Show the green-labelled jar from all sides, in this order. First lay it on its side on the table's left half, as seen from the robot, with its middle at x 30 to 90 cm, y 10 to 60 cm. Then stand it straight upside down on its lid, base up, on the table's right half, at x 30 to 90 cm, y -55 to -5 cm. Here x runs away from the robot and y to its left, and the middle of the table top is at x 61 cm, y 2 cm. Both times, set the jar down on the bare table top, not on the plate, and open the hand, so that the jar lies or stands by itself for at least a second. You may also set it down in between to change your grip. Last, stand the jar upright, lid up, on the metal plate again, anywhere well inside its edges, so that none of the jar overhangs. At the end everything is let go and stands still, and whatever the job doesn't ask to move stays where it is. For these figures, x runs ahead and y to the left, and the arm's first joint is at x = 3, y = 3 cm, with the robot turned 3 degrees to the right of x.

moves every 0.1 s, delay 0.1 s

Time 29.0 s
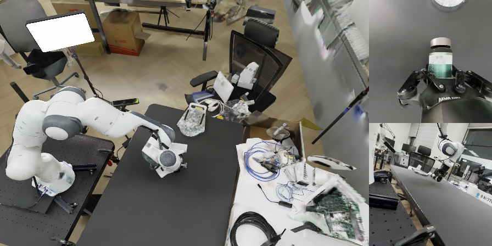C554 R483787381505594534599501484064e388652371

R506524492499503500490
R506523491499503500490
R507523491499504500490
R507523491499504500490
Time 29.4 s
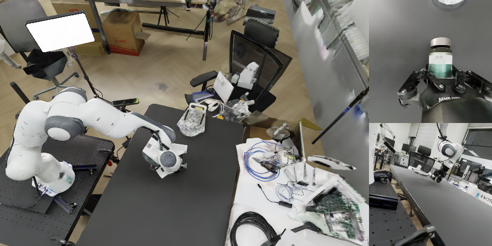C554 R483789381505594534599501485064e389653371

R507523492499504500490
R506523492499504500490
R506522492499504500490
R506520492499504500490
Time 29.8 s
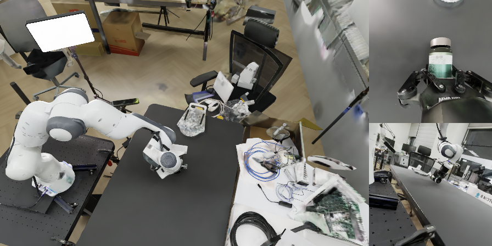C554 R483791381505594534599501484064e390654371

R506518491499504500490
R506517491499504500490
R506516491499504500490
R504515493499503500490
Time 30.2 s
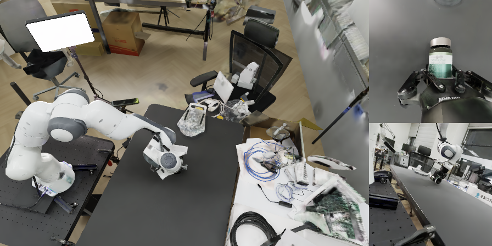C554 R484792380506594534599500483064e391655371

R503511495
R502506499
R501503500
R499503500
